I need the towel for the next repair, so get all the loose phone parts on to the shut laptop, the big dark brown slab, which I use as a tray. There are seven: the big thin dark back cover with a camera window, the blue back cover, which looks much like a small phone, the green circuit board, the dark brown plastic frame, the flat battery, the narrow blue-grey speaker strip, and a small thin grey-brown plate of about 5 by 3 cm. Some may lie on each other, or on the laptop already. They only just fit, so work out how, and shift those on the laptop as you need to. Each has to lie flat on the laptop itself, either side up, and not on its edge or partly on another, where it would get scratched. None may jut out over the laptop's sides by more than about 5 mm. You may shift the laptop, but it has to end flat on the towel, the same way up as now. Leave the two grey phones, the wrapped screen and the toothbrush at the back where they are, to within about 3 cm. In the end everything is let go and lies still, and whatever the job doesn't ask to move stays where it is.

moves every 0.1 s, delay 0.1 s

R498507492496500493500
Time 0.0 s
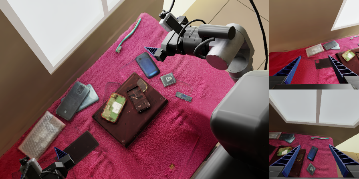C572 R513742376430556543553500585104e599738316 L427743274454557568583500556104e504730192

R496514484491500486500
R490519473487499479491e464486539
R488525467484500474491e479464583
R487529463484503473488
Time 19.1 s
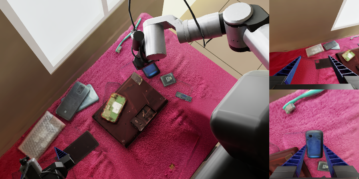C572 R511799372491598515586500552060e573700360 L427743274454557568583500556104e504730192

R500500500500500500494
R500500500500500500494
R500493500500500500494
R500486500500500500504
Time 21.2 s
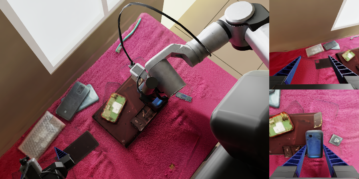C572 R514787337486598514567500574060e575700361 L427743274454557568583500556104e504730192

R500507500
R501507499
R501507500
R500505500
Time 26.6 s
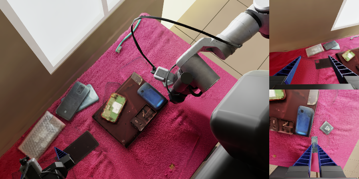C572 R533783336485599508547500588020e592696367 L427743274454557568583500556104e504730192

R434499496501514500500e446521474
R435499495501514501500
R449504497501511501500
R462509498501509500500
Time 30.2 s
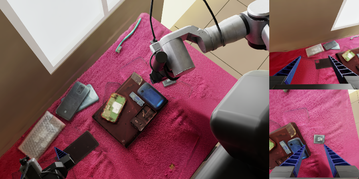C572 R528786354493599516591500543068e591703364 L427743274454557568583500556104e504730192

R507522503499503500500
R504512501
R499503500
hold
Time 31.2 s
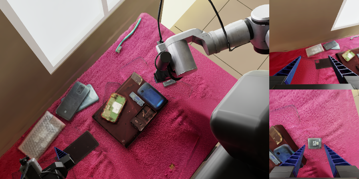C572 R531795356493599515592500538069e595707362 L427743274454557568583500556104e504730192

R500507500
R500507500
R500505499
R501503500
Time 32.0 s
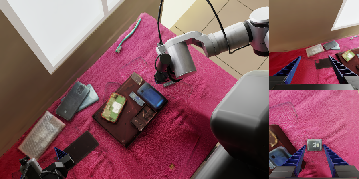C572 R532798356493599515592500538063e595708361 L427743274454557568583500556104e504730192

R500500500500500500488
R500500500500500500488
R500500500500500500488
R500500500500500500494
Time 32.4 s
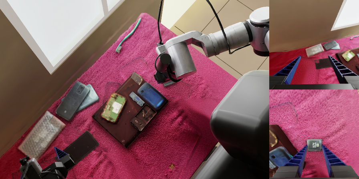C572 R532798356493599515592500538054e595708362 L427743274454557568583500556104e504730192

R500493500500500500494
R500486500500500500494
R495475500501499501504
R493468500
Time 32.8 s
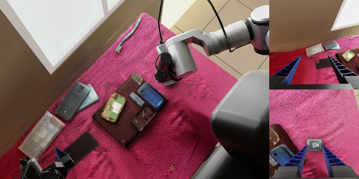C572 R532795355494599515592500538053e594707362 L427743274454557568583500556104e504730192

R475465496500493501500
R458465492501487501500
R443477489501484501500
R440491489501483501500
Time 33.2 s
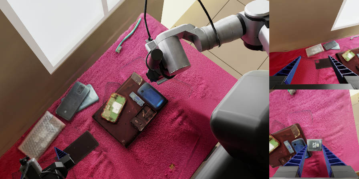C572 R520782353491599515586500551053e585703363 L427743274454557568583500556104e504730192

R441500489501484500500
R442502489501484500500
R456508493501488500500e463503474
R471514496501492500500e475506477
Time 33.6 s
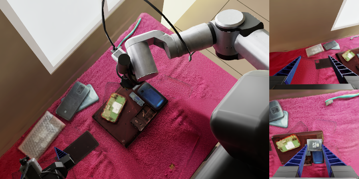C572 R496782347487598513570500571053e565702355 L427743274454557568583500556104e504730192

R487513498
R496507501
R500503502
hold
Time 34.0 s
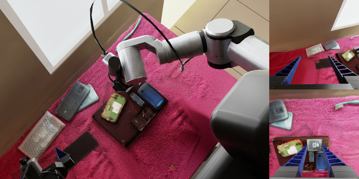C572 R491786347487598513567500574053e560703349 L427743274454557568583500556104e504730192

hold
hold
R500502500
R500504499
R501506499
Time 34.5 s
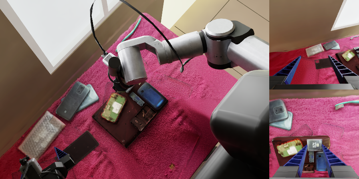C572 R491787347486598513567500574053e560704349 L427743274454557568583500556104e504730192

R501507500
R500507500
R500507500
R500505500
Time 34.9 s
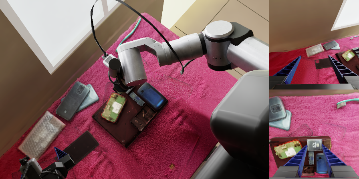C572 R491789346486598513567500574053e559705348 L427743274454557568583500556104e504730192

R501503501
R500501500500500500514
R500501500500500500505
hold
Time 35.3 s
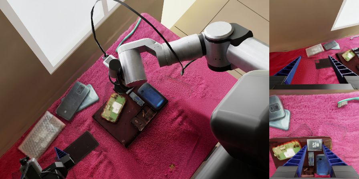C572 R491791346486598513567500574059e559705348 L427743274454557568583500556104e504730192

hold
hold
hold
R500497500 L510507510493500495500
R500493500 L520514520485500490500
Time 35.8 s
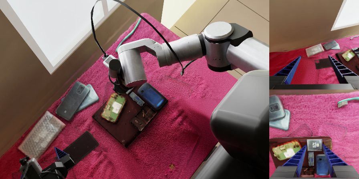C572 R491791346487598513567500575059e559705348 L427744274454559566582500557104e502730194

R500487500 L533517535479502486494
R499483501 L540522542474502484494
R501477504 L543523547474510486493
R504471508 L544525547476518487500e461470560
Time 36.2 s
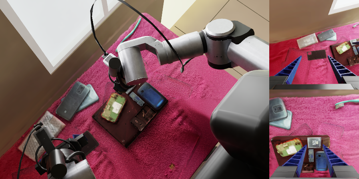C572 R492786347487598513567499575059e561703350 L441753287471585543584501555098e487725211

R517473523501500502500 L543526546479523490494e471469554
R528478536502500503500 L540527542480526494500
R538489544502501502500 L543527543487529497494
R538496544501500503500 L543527544494531499500
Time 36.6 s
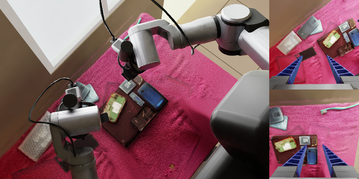C572 R500776358485598515567499574059e571699359 L460764307494597522598501522091e477715235

R538500545501500502500e547502515 L540530541497532500494e505489532
R537501544502500502500e544502511 L539532540499533500500e506489531
R529505533 L523533524499527501500
R523508525501501501500 L514533513499521500500
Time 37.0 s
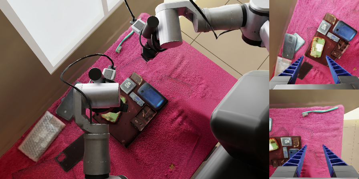C572 R516777376482597517566499575059e588699366 L476776323504598520597501474085e480712248

R511505512 L503522503499511501500
R504501504 L501510501
R498498500 L500504500
R499498500 L501502500
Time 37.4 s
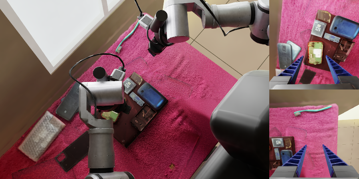C572 R520779381481597518567499574059e594699367 L478784325506598518592502461085e483713251

hold
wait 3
L501503499
L501505498500499499500
L501509498
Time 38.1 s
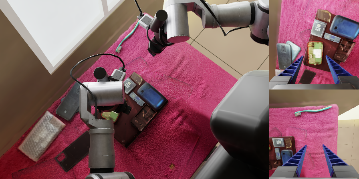C572 R520778381481597518567499574059e594698367 L478785325506598518592502461085e483713251

L501510499
L501511499
L500511499
L500508499
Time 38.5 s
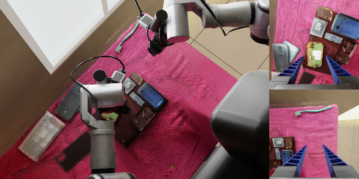C572 R520778381481597518567499574059e594698367 L479789325506598518592501462085e484714251

L500504499
L500501500500500500493e497496501
L500501500500500500493e496495501
L498500500499500500486
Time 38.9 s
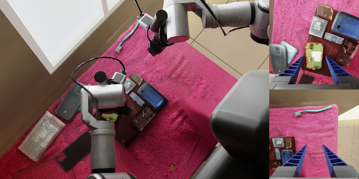C572 R520778381481597518567499574059e594698367 L479790325507598518592501461080e484714251

L499500500499500500486
L500499500500500500486
L500499500500500500486
L500500499500500500486
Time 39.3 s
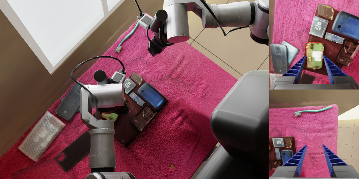C572 R520778381481597518567499574059e594698367 L479790325507598518592501461067e484713252

L500501500500500500493
L500500500500500500493
L500493500500500500493
L501486501
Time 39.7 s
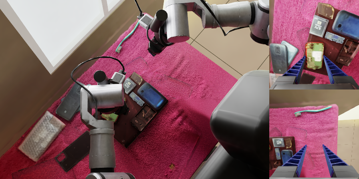C572 R520778381481597518567499574059e594698367 L479790325507598517592501462067e483713251

L501484502500493500490
L503486502500486500490
L505491503501477500490
L507495504501471499490
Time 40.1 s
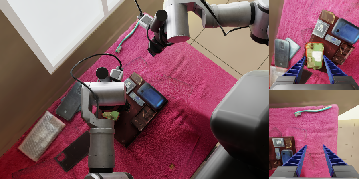C572 R520778381481597518567499574059e594698367 L479784325503598518597501477067e483713251

L509498503500469499490
L509499504500468499490
L510500504500469499490
L508500503500469499490e505500507
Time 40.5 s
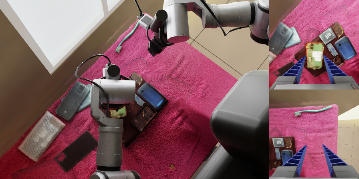C572 R520778381481597518567499574059e594698367 L482783327495598518597500525067e487715253

L509501503500469499490e503498507
L506501504500469501490
L506503503500476500490
L505504502500481499490
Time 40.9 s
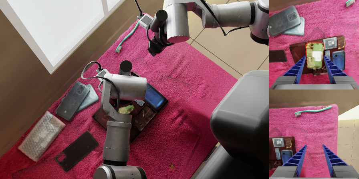C572 R520778381481597518567499574059e594698367 L485784329488598515575499566067e490716256

L502506499500490500490e496495502
L502507499e491492500
L497503499
hold
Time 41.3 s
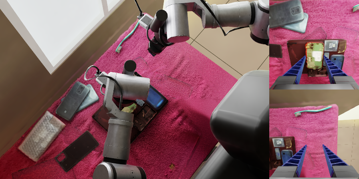C572 R520778381481597518567499574059e594698367 L486786329487598514567499575067e489715257

hold
hold
L499501501
L498503501
L499506501
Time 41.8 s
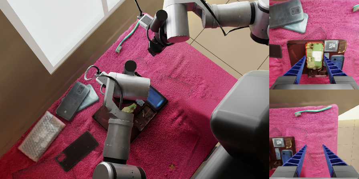C572 R520778381481597518567499574059e594698367 L486786329487598514567499575067e489714257

L500507500e496495502
L500508500e495494501
L497507499
L499505499
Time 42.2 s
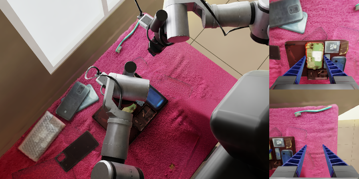C572 R520778381481597518567499574059e594698367 L486789329487598514567499574067e488713257

L500503499
L501502499499500500514
L501502500500500500506
Le496495501
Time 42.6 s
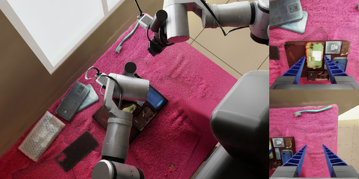C572 R520778381481597518567499574059e594698367 L486790329487598513567499575070e488713258

Le496495501
L498500499
hold
hold
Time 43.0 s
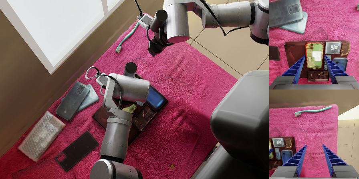C572 R520778381481597518567499574059e594698367 L485790329486598514567499574073e487712258

hold
hold
hold
hold
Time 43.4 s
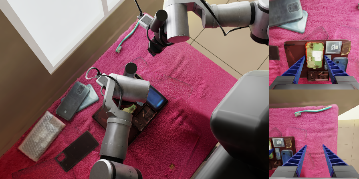C572 R520778381481597518567499574059e594698367 L486790329487598514567499575073e487712257

L500496501
L500493500
L500488500
L499485500
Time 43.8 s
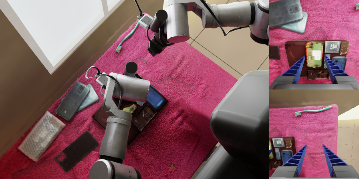C572 R520778381481597518567499574059e594698367 L486788329487598514567499574073e486712257

L492485493500493500500
L484487483499485500500
L474493472499476500500e484497481
L469497466500469500500e483499476
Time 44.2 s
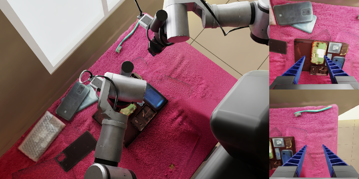C572 R520778381481597518567499574059e594698367 L481782325485598511553499584073e483710254

L465500461499467500505
L467500462499467499505
L466500461499467499507
L466501461499466500500
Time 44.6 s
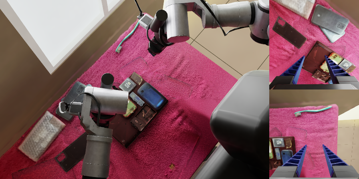C572 R520778381481597518567499574059e594698367 L467782309482598502507499600077e477711244

L466502461499466500505
L466502462500467499500e489495477
L465509461500467499505e490495478
L465516462499467500500
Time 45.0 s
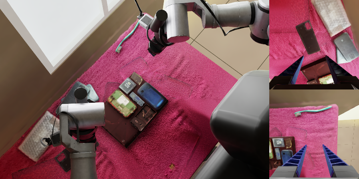C572 R520778381481597518567499574059e594698367 L452782294484598493458500591083e474711235

L478526473499477499500
L488532484500488499500
L497524493500495499500
L500512496
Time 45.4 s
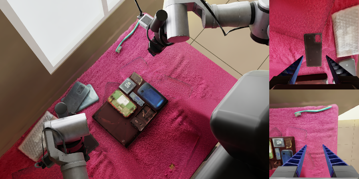C572 R520778381481597518567499574059e594698367 L443792285487599489434500575086e474712231

L501504499
L500502499
L500502499
hold
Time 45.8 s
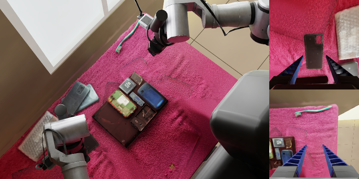C572 R520778381481597518567499574059e594698367 L443794284487599488433500575086e474713232

hold
hold
L501503499
L502504498
L502506498
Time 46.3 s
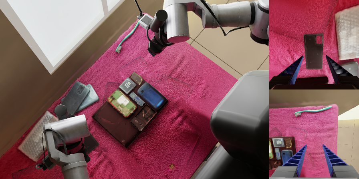C572 R520778381481597518567499574059e594698367 L443795284487599488433500575086e475713232

L501506500
L500507500
L500507499
L500505499
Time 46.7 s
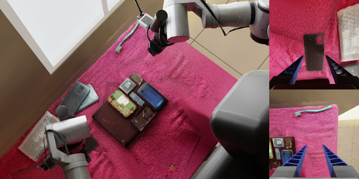C572 R520778381481597518567499574059e594698367 L444797284487599489433500575086e475714232

L501503499
L500502499
hold
hold
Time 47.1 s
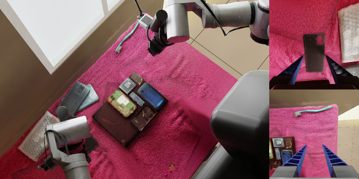C572 R520778381481597518567499574059e594698367 L444798284487599488433500575086e475714232

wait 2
L501500500499500500495
L501500500499500500495
L500500500500500500494
L500500499500500500494
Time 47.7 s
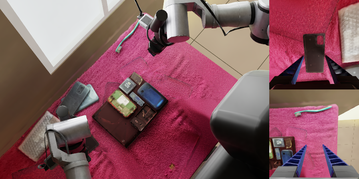C572 R520778381481597518567499574059e594698367 L444798284487598488434500575081e476714233

L500500500500500500494
L500500500500500500494
L500500500500500500494
L500500500500500500494
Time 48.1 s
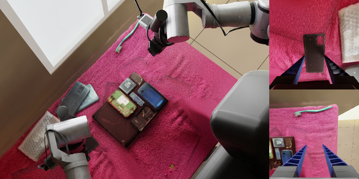C572 R520778381481597518567499574059e594698367 L444798284487598488434500575074e476714232

L500500500500500500494
L500500500500500500495
L500493500500500500507
L500486500
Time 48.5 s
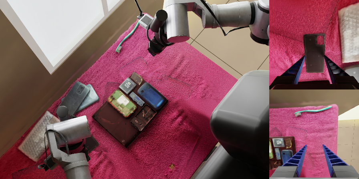C572 R520778381481597518567499574059e594698367 L444798284487598488434501575073e475714232

L502475503500503501500
L505466506500507501500
L515468515501520500500
L523474520501530500500
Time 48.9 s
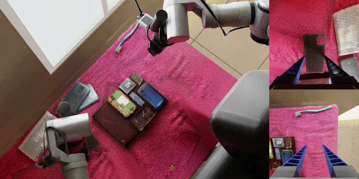C572 R520778381481597518567499574059e594698367 L446788285486598488441501581073e473711230

L529484522501534501500
L529491521501534501500e495492502
L530496521501534501500e495491504
L528497521501535501500
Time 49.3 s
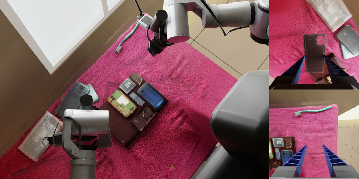C572 R520778381481597518567499574059e594698367 L458782293482598497486500599073e472709231

L530499521500535501500
L530500522501534501500
L530500522501533500500
L529501521501532500500
